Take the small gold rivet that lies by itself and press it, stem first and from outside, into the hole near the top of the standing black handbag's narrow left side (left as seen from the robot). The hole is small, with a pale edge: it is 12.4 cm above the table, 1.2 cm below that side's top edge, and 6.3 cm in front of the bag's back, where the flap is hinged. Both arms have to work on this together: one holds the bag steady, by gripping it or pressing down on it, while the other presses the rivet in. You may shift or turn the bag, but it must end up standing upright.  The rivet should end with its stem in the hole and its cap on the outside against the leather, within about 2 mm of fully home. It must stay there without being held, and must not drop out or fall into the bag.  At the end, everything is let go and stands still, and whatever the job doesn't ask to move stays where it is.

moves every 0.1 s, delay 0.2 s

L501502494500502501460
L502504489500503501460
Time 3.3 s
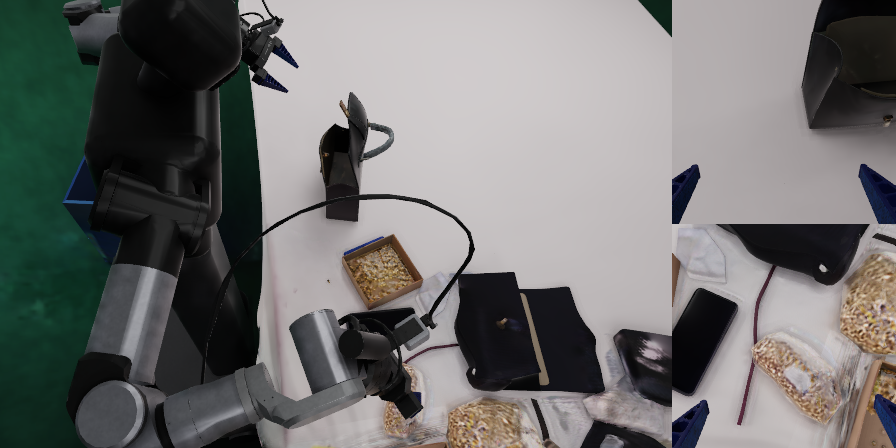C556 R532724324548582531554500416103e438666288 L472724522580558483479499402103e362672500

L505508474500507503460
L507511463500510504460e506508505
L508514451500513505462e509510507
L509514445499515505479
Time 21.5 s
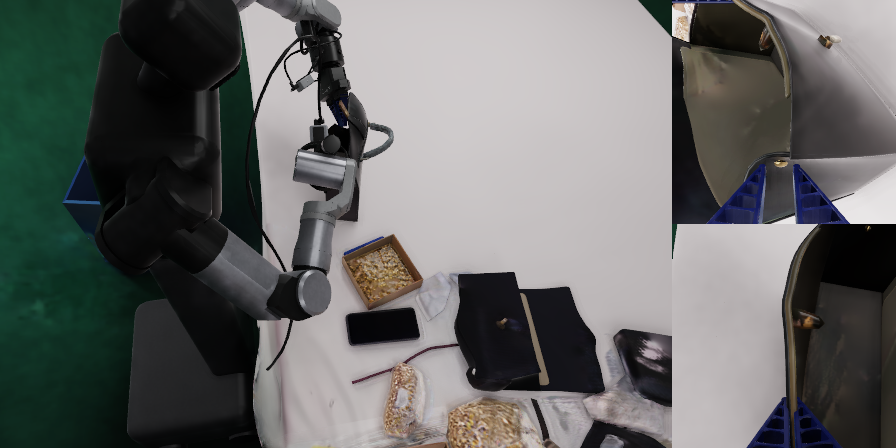C556 R492747461492571570599500511005e483704351 L505744498519556419458579545019e447662527

L510497517
L508499513
L505499509
L504500507
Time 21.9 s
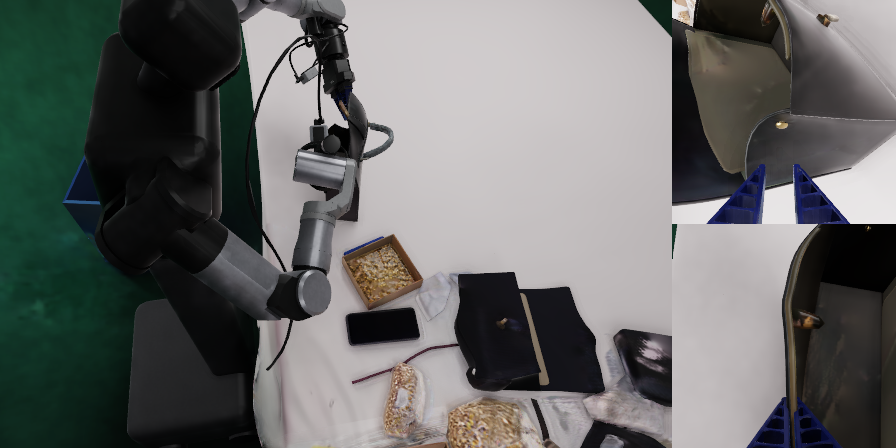C556 R492747461492570570599500511005e483704351 L508742503519556420458579545019e450666525

L503500505
L503500505
L503500505
L503500506
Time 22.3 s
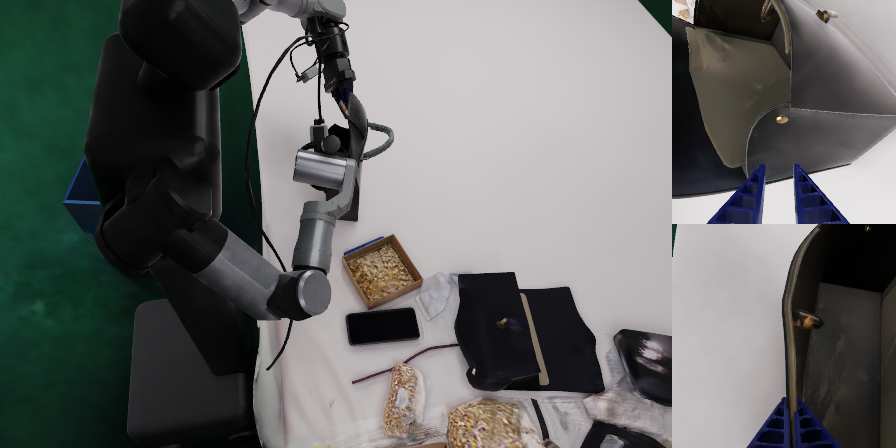C556 R492747461492570571599500511005e483704351 L509742503519556420458579545019e451666524

L502500504
L502500502
hold
hold
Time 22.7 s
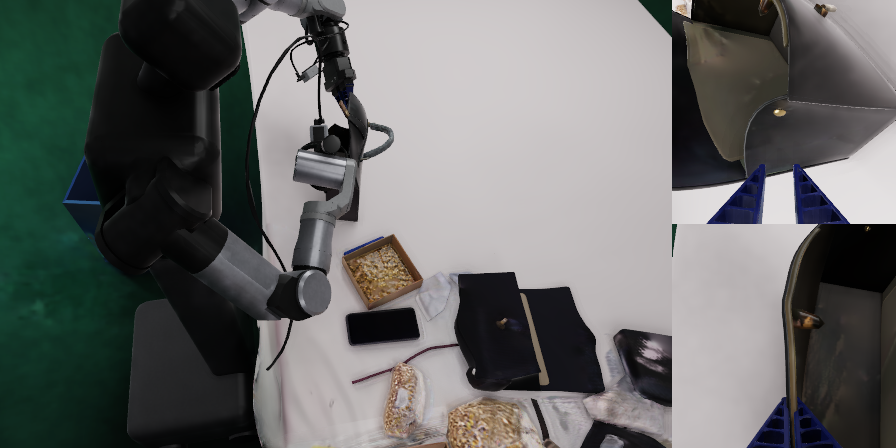C556 R492747461492570571599500511005e483704351 L509742505520557421458578546019e450666524

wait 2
R500500500500500500525
R500500500500500500525
R499499500500500500518
R498499501
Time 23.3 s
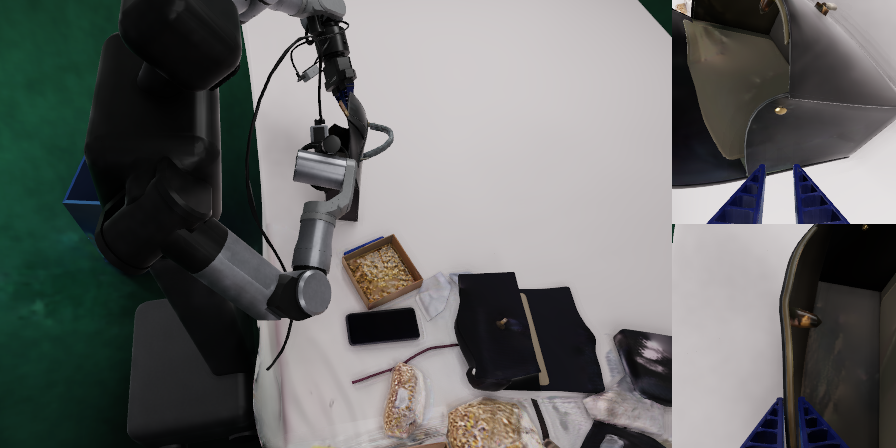C556 R493747461492571570599500511026e483704351 L509742505520557421458578546019e451666524

R498499501
R498499501
hold
R499495498
R500492496
R502482490
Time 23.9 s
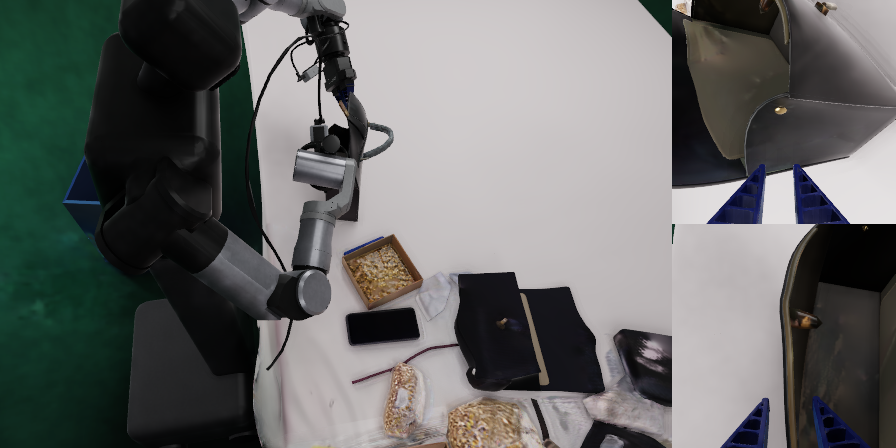C556 R492746461492571570599500511029e483703350 L509742505520557421458578546019e451666524

R502474485
R500470483
R498472482
R498480487
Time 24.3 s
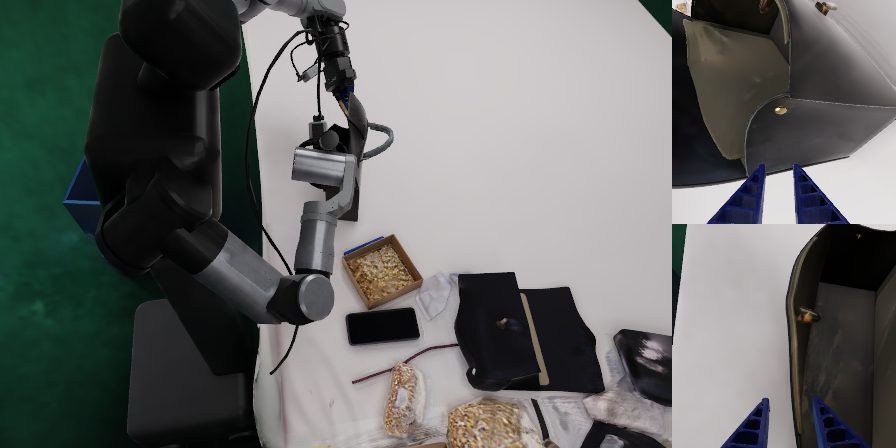C556 R492739456492571570599500511029e485701347 L509742505520557421458578546019e451666524

R500487492
R501493496
R502497499
hold
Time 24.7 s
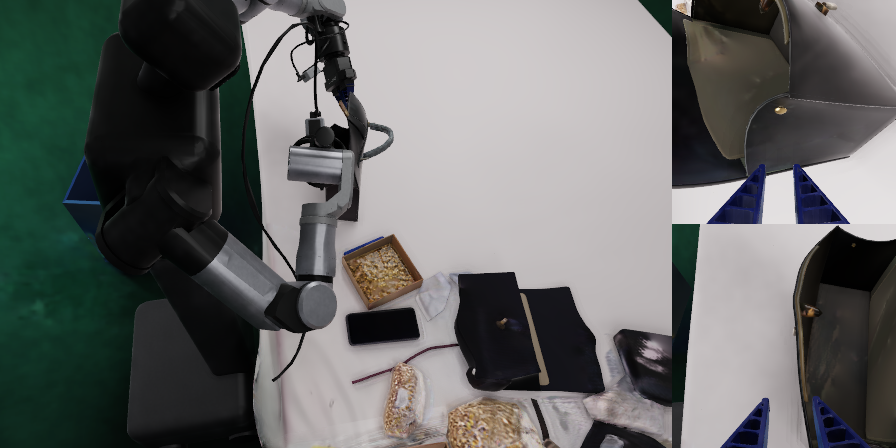C556 R491732451492571570599500511029e486699343 L509742505520557421458578546019e451666524

hold
hold
hold
hold
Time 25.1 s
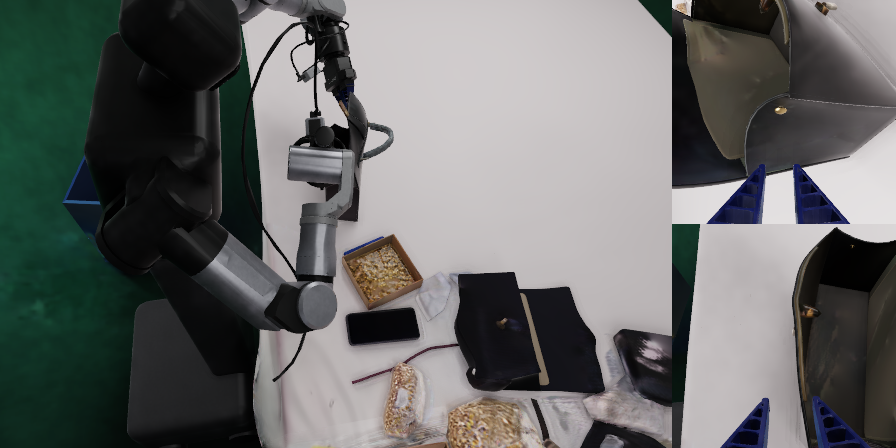C556 R491732451492571570599500511029e486699343 L509742505520557421458578546019e451666524

hold
hold
hold
hold
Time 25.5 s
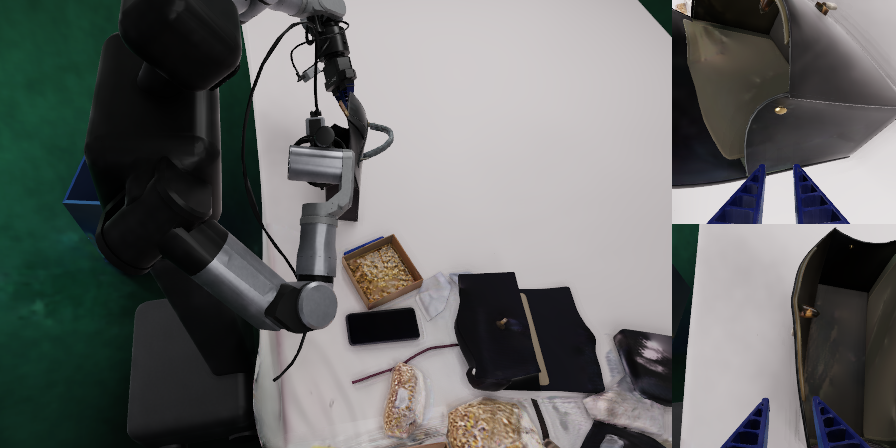C556 R491732451492571570599500511029e486699343 L509742505520557421458578546019e451666524

hold
hold
hold
hold
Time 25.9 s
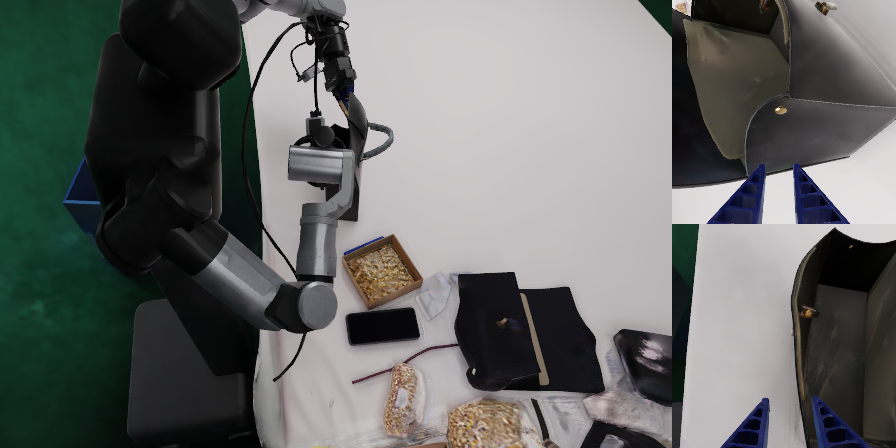C556 R491732451492571570599500511029e486699343 L509742505520557421458578546019e451666524

done
